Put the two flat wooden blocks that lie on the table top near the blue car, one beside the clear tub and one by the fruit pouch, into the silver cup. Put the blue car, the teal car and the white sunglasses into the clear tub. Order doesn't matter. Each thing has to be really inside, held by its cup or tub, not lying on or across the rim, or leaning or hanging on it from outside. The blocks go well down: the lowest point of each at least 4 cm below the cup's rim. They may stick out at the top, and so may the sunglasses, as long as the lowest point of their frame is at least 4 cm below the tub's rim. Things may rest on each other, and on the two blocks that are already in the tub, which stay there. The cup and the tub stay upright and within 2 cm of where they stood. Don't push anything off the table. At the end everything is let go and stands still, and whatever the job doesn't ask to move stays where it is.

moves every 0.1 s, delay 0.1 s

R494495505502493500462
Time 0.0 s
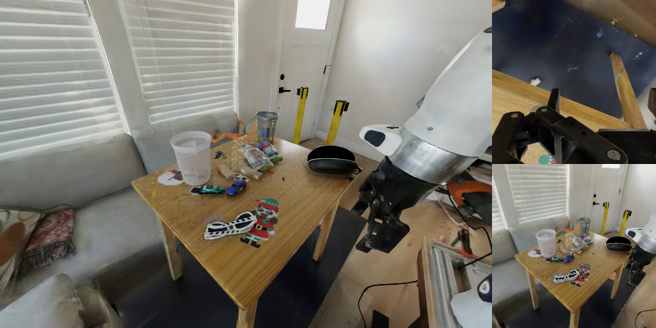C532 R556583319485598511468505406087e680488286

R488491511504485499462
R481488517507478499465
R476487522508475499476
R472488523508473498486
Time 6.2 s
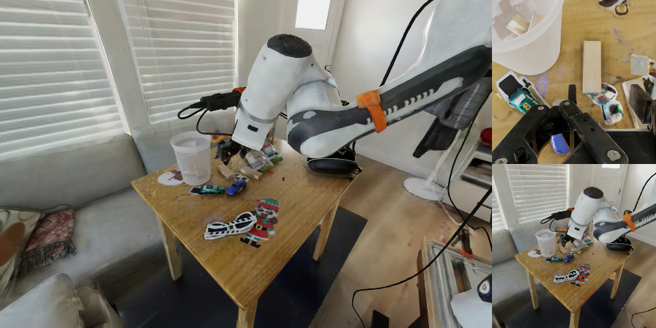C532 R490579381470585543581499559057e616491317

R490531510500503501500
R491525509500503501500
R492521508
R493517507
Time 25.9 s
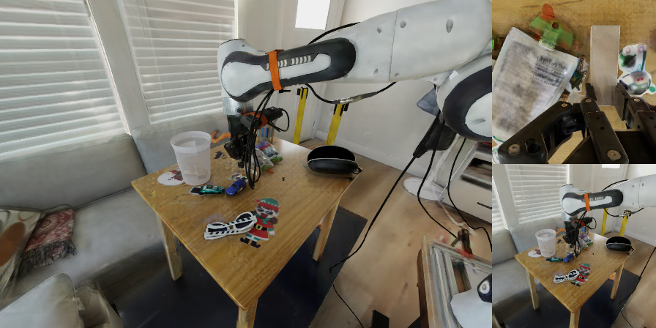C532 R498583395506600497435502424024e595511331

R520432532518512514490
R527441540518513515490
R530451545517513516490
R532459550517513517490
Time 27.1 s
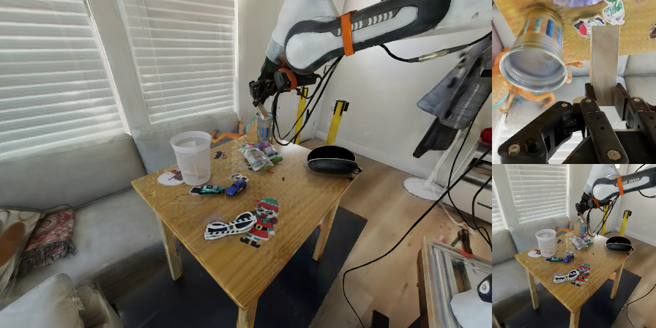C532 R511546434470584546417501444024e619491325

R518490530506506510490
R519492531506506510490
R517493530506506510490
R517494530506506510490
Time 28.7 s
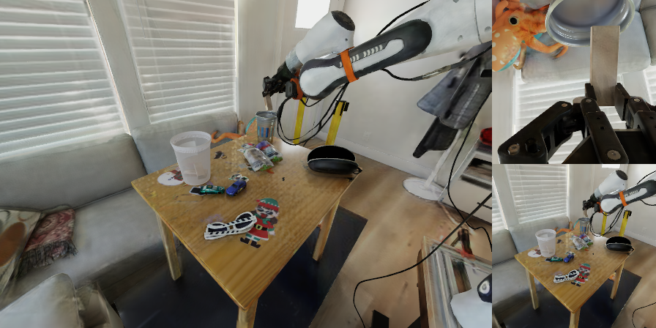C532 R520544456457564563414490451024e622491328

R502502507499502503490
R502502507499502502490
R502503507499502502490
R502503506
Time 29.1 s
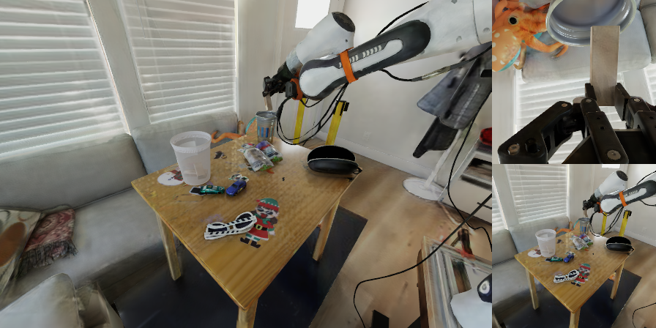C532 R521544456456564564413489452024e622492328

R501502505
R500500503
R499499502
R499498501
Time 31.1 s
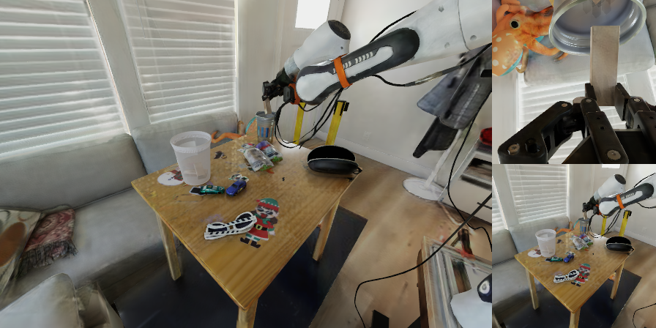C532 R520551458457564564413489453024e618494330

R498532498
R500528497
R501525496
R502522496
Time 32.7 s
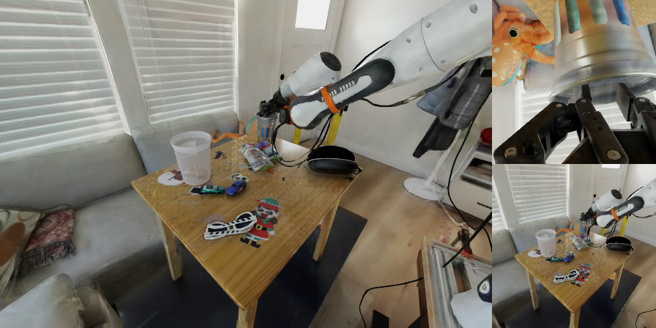C532 R519565458456563564413488453032e614497333

R501477498497501501500
R499468491489503502530
R497463483481505503530
R492467471476507505527
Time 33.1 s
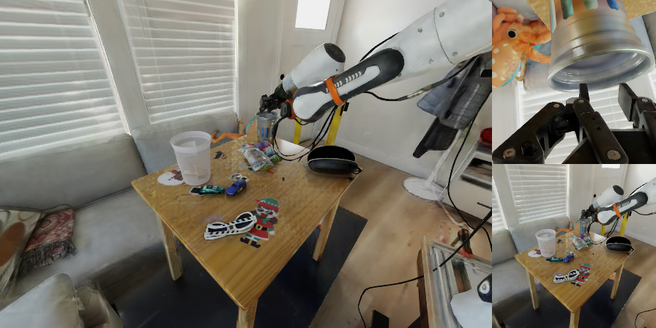C532 R519558456456566561412482456045e618494331

R489473462475508505517
R490486470481506503508
R489498468481507502500
R488506466479509502500
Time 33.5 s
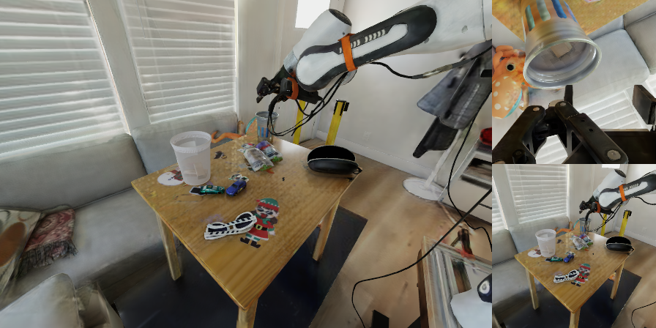C532 R517550445455575548411469467063e623491327

R489507474483507502500
R487507470482508502500
R488508466480509502500
R490506473483508501500
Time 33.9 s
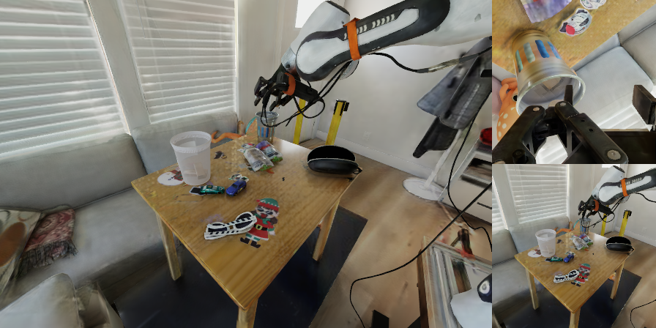C532 R515553435456582537410461480063e624490325

R489507469482508501500
R488509465479510501500
R490508473483508500500
R489509470482509500500
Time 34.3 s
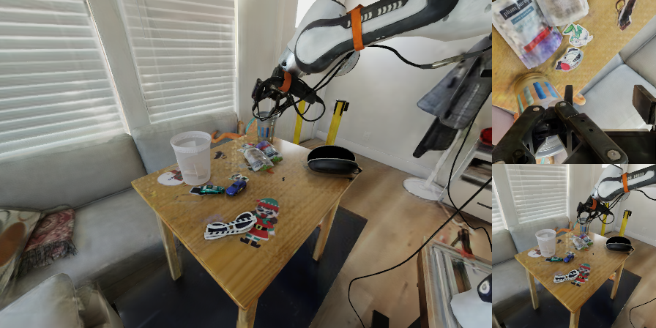C532 R512556425457587525410457495063e624489324

R488511467480510499500
R490509473483508499500
R488510470482509499500
R487512467480510499500
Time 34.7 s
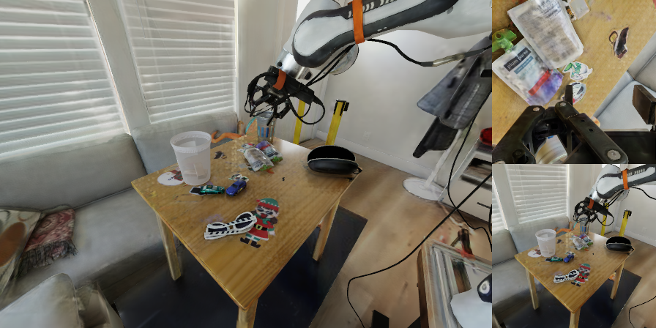C532 R510558415458590514410457509063e624489324

R489510475483509499500
R488512472482509498500
R487514469480511497500
R488512476483509497500
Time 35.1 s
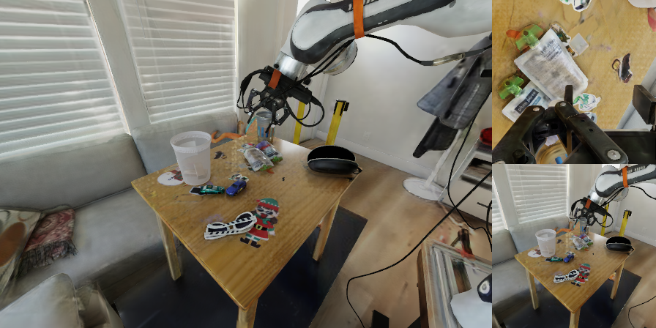C532 R509562404459591501412460525063e624489323

R485514474482509496500
R484517471480510496500
R485516479484509496500
R483518477483510495500
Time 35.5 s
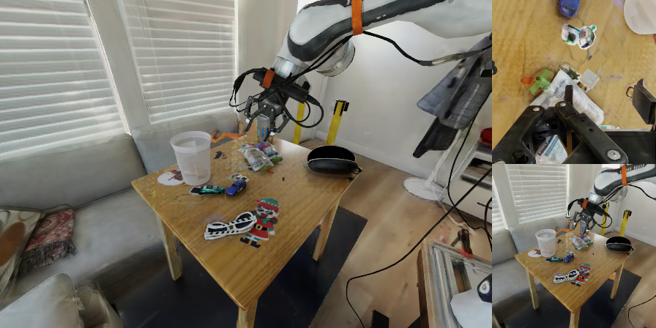C532 R507565394461591488413468538063e622490323

R483520473480511494500
R484516479484509495500
R484517480484508494500
R485516481485508494500
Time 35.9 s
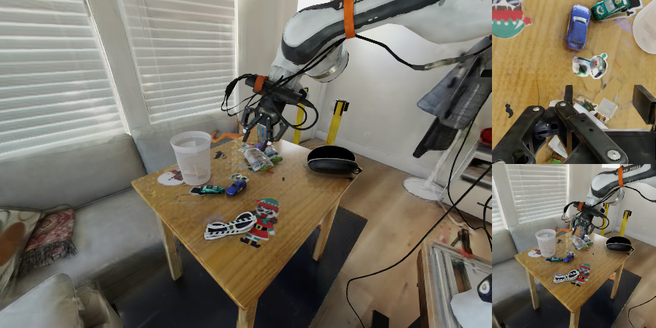C532 R505570386463590477416478550063e620491324

R485516481485508494500
R486513487488507495500
R487512490489506496500
R488511492490505496500
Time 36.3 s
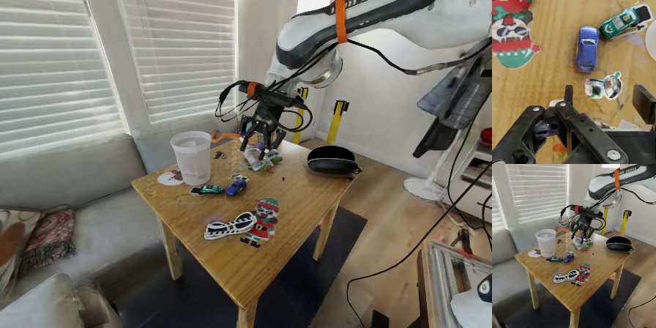C532 R503573379464588468419487557063e618492325

R489510493491505496500
R489510495492504496500
R489509496493504496500
R489509497493503496500
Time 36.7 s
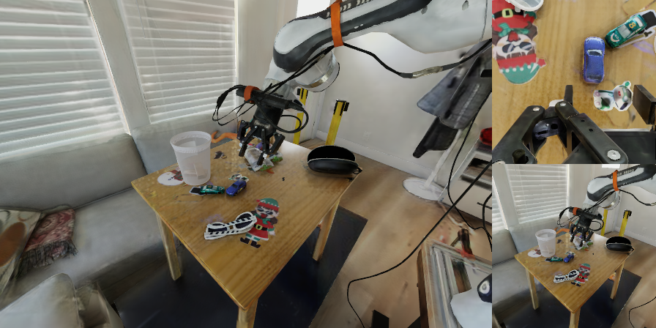C532 R502575375465586464420493560063e617493325

R490508498493503496500
R490508498493503497500
R490507501495503497500
R491506503496502498500
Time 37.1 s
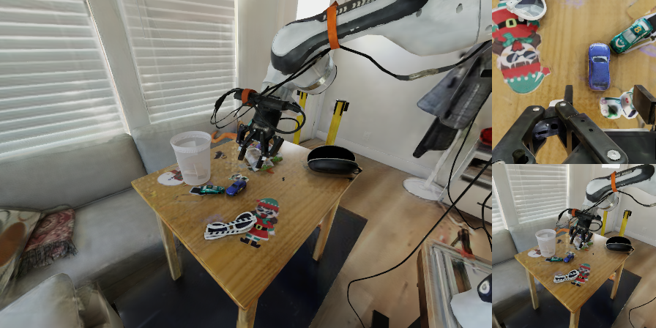C532 R502577373466585460422497562063e616493326

R492504505497502498500
R492503505498501498500
R492503505498501498500
R492503505498501498500
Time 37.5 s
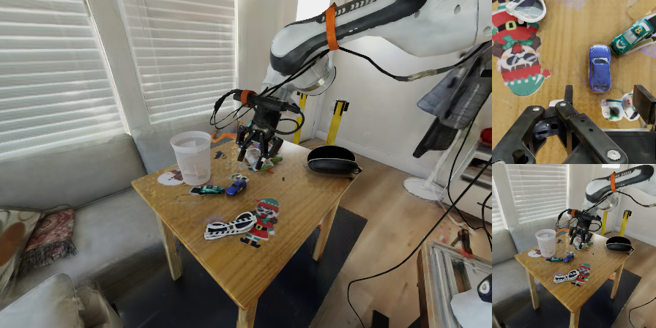C532 R501577373466585460422498562063e615494326

R492503506
R494502506
R496500505
R498498503
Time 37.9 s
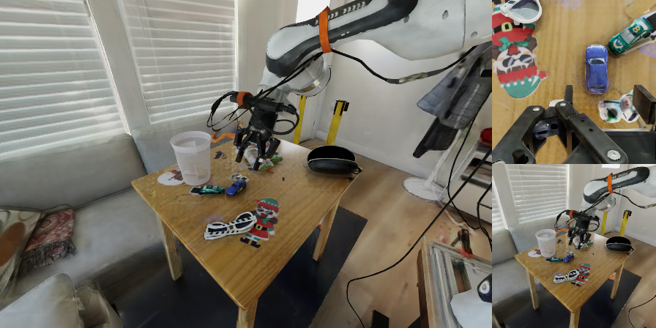C532 R500578374467585459422500563063e613495327

R500497501
R501498499
R502499498
R502500498
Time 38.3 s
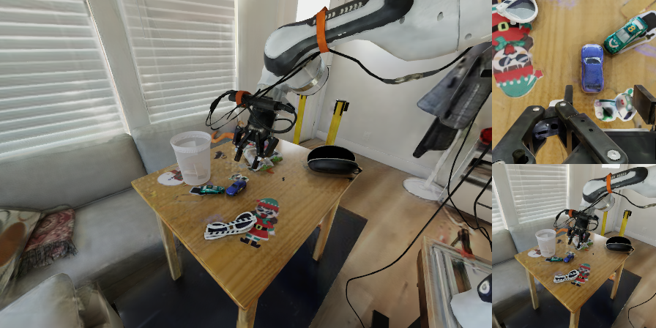C532 R499578375467585459422500563063e612496328

R502500498
R502500498
R502500498
R502500498
R502500498
R502500498
R498509494
R495518490500502500500
R492525488
R489530490
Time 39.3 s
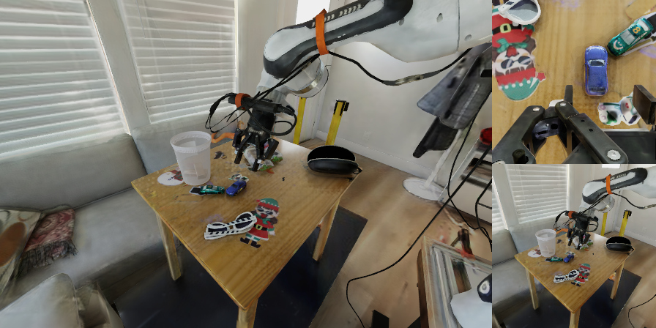C532 R499581372467585458422502563063e612496327

R488530492
R488529495
R488525498
R489522499
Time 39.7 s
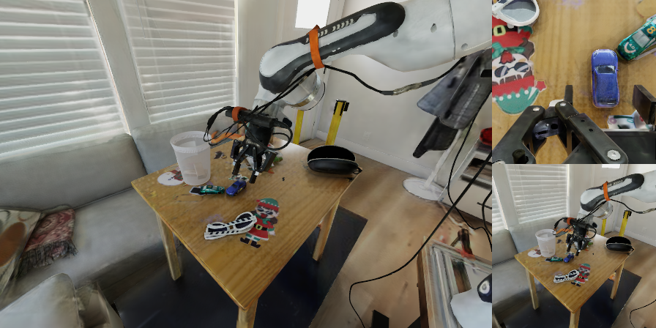C532 R497588368468585458423503564063e610497327

R491515501
R492510503502500502500
R493506504502500502480
R493504505502500503480
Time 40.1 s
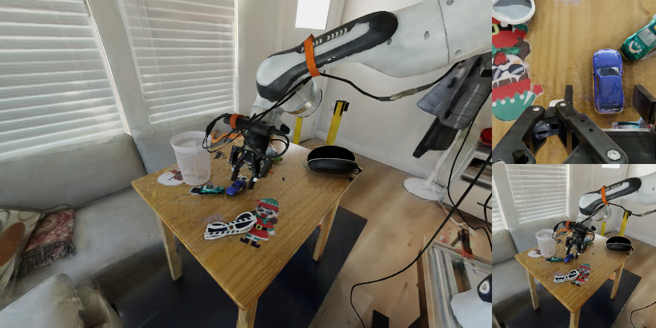C532 R496591368468585458424503564059e609498327

R494504505502500503484
R494504505502500502494
R495505503
R497504502
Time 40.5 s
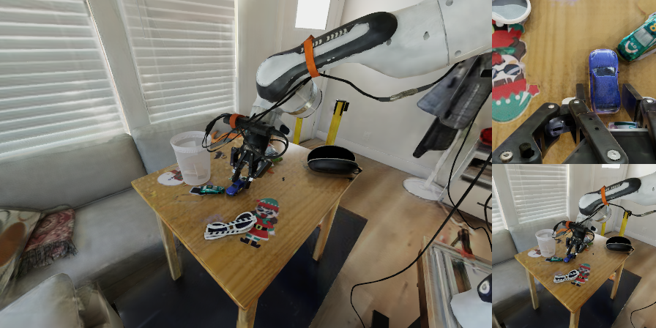C532 R495591368466585459424501565043e609498327

R498503502
R499501502
R500499502
R500498501
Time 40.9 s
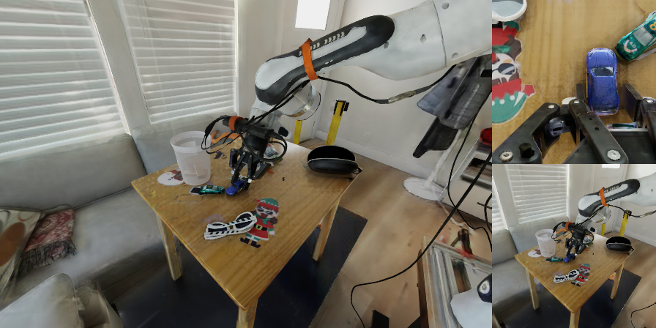C532 R495592369466585459424500565043e609498327

R500498500
R499498500500500500460
R499498500500500500460
R499498500500500500460
